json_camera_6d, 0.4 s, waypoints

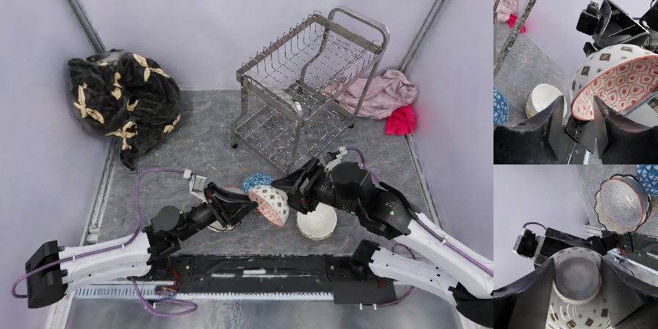R 85 62 733, -72 -24 65, 36 67 65, 51. L 9 93 748, 84 -54 2, 21 30 -93, 32. Camera 954, -3 -50 -87
{"right": {"position": [0.085, 0.062, 0.733], "rotation": [0.593, -0.702, 0.395, 0.364, 0.671, 0.646], "gripper": 0.051}, "left": {"position": [0.009, 0.093, 0.748], "rotation": [-0.494, -0.790, -0.362, 0.207, 0.297, -0.932], "gripper": 0.032}}

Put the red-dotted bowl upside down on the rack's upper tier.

{"right": {"position": [0.105, 0.033, 0.722], "rotation": [0.602, -0.722, 0.341, 0.379, 0.634, 0.674], "gripper": 0.010}, "left": {"position": [-0.028, 0.115, 0.753], "rotation": [-0.447, -0.809, -0.381, 0.250, 0.296, -0.922], "gripper": 0.032}}
